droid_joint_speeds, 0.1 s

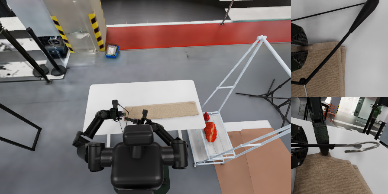R joints -17 -15 44 -82 -82 26 -2, 428 141 56, 42 82 -38, 16 -48 -86, 5. L joints -26 39 -33 -94 97 53 48, 478 168 37, 39 -21 -90, -1 -97 23, 10. Camera -141 -40 1411, 51 -1 -86, -2 -100 0

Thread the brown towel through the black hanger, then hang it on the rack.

[-0.12, -0.10, 0.27, -0.08, -0.18, -0.24, -0.22, 1.00, 0.21, 0.16, 0.25, -0.27, 0.23, -0.12, -0.08, 1.00]
